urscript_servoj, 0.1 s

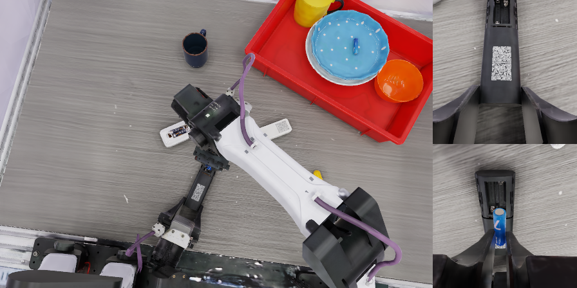R joints 49 126 105 -68 3 66, 255 23 64, 4 -2 -100, -30 -95 1, 9. L joints -90 110 13 62 -70 -34, 152 59 17, 94 -28 -21, -29 -96 0, 40. Camera 145 1 756, 22 2 -98, 13 -99 0
servoj([0.8482, 2.2019, 1.8250, -1.1793, 0.0554, 1.1579]) # right
rq_move(228) # right
servoj([-1.5706, 1.9255, 0.2275, 1.0788, -1.2190, -0.5863]) # left
rq_move(140) # left

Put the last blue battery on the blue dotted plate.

servoj([0.7864, 2.1627, 1.8346, -1.1955, 0.0929, 1.0666]) # right
rq_move(255) # right
rq_move(180) # left
